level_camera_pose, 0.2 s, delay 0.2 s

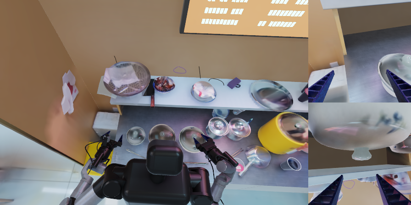R 344 1114 414, -36 47 81, -91 0 -41, 65. L -286 1160 455, 28 27 92, 95 1 -30, 103. Camera 1336, 1 84 54, 100 -1 0
R586779354464547581409500459065 L429790364528527592595501470103

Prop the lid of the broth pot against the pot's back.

R584783356464547581409500459064
